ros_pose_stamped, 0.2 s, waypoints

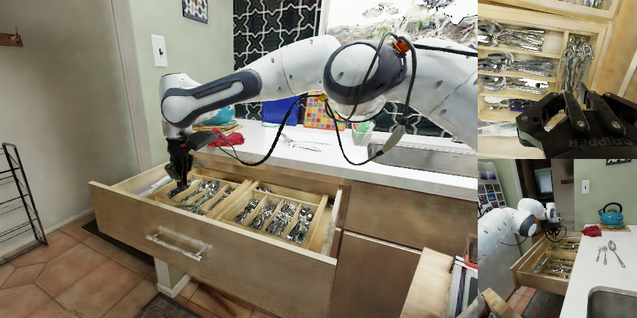R 773 168 -46, 1 0 -100, -43 90 0, 19. Camera 137 522 298, 67 -66 -34, -70 -71 0
pose: {position: {x: 0.7728, y: 0.1678, z: -0.0458}, orientation: {x: -0.222, y: 0.975, z: 0.000, w: 0.006}}
gripper: {position: 0.0193}

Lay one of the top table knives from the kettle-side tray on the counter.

pose: {position: {x: 0.7662, y: 0.1727, z: -0.0457}, orientation: {x: -0.224, y: 0.975, z: -0.001, w: 0.000}}
gripper: {position: 0.0200}
